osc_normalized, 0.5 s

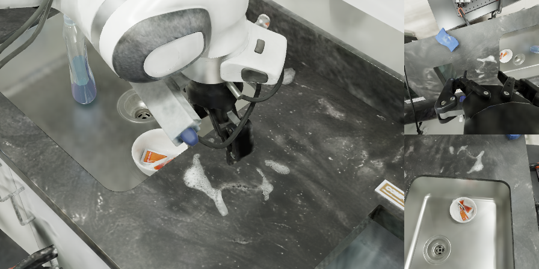R 390 -124 240, 10 2 -99, 33 94 5, 88. Camera -74 -492 924, 50 43 -75, 65 -76 0

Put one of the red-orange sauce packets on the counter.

[0.125, 0.226, -0.190, 0.005, 0.030, -0.084, 0.18]
